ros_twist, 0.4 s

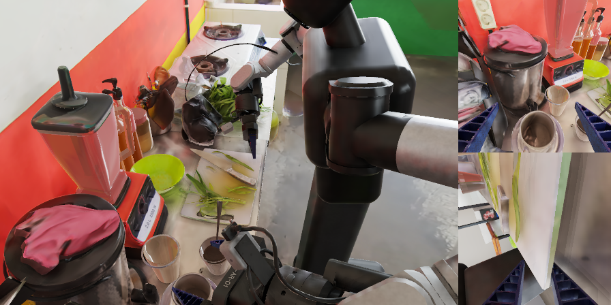R 203 -201 25, -15 84 -52, 2 -53 -85, 33. L 246 409 303, 88 -39 -28, -41 -91 -1, 103. Camera 138 718 823, 12 -75 -64, -99 -16 -1

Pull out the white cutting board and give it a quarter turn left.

right_twist: {linear: {x: -0.001, y: -0.035, z: -0.001}, angular: {x: 0.01, y: 0.00, z: 0.00}}
right_gripper: {position: 0.032}
left_twist: {linear: {x: 0.000, y: 0.000, z: 0.000}, angular: {x: 0.00, y: 0.00, z: 0.00}}
left_gripper: {position: 0.103}
